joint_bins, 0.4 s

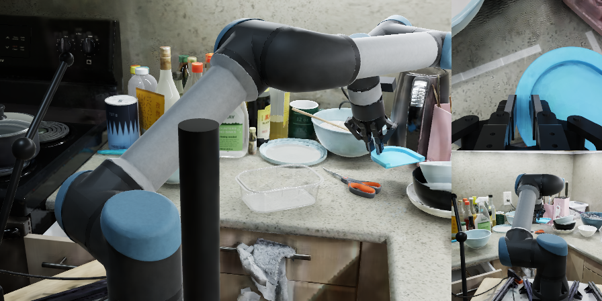R joints -183 -32 36 63 88 -197, 763 107 94, 40 1 -92, 23 -97 9, 12. Camera -443 -673 631, 63 69 -37, 74 -67 0

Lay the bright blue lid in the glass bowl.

125 86 200 91 103 134 0
